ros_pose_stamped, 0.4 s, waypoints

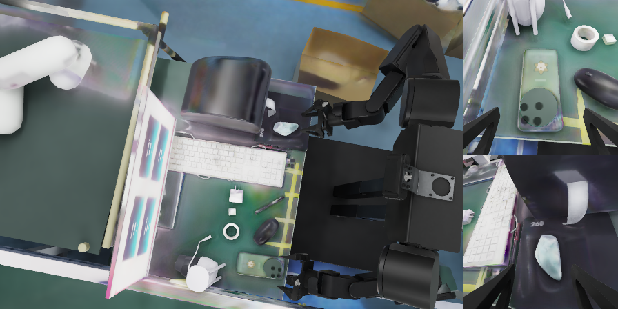R 226 -203 99, 80 18 -57, 4 -97 -24, 61. L 213 299 86, 76 4 -65, 6 -100 1, 92. Camera 424 126 1260, 2 -15 -99, -98 -19 1
right_pose: {position: {x: 0.2262, y: -0.2034, z: 0.0992}, orientation: {x: -0.886, y: 0.037, z: -0.447, w: 0.117}}
right_gripper: {position: 0.0608}
left_pose: {position: {x: 0.2135, y: 0.2992, z: 0.0860}, orientation: {x: -0.909, y: -0.029, z: -0.416, w: 0.010}}
left_gripper: {position: 0.0918}

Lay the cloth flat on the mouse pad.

finished: true
